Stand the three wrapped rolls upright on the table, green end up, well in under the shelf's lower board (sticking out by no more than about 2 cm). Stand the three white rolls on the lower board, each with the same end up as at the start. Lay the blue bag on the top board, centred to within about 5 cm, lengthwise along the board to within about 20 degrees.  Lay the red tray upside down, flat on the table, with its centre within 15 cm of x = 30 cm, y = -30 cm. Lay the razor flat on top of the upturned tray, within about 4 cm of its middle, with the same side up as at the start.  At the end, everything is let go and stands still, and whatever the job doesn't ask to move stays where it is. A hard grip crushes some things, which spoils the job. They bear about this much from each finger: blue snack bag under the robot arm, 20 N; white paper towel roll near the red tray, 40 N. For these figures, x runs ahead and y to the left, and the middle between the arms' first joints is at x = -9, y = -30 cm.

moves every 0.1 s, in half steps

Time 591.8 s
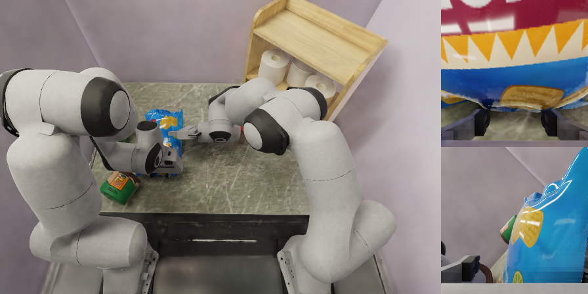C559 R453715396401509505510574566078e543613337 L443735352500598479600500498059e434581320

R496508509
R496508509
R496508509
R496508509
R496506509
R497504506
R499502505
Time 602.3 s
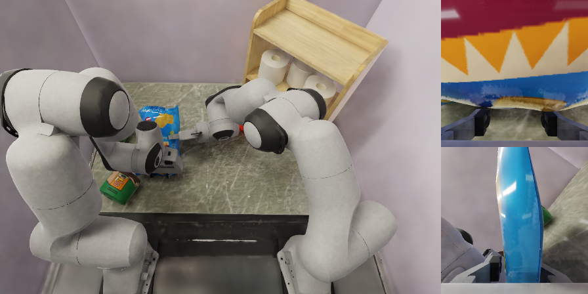C559 R452713388402501481490582556026e543615339 L443735352500598479600500498059e434581320

hold
hold
R500500500500500500495
R500500500500500500495
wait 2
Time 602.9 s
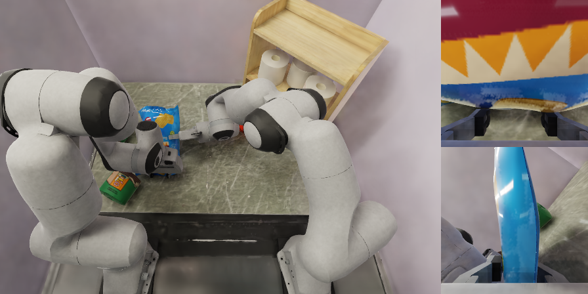C559 R452713388402501481490582556022e543615339 L443735352500598479600500498059e434581319

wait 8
L495474496
L492448491
L486412492
L481378490
R504486500487500498500 L473348490
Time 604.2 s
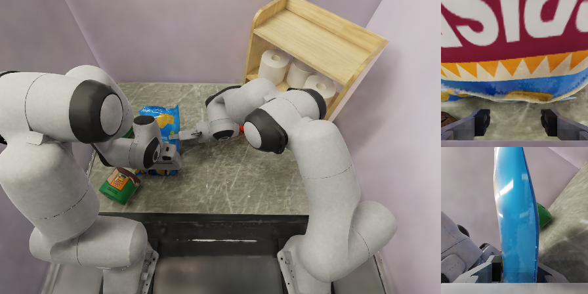C559 R452713388402501481490582556022e544615339 L441728354500597478600499498059e432577312

R509472499474498499500 L470332485
R513458499461498500500 L466326481
R519446501456498500500 L464330477505500501500
R524440502449502500500 L457336478507500500500
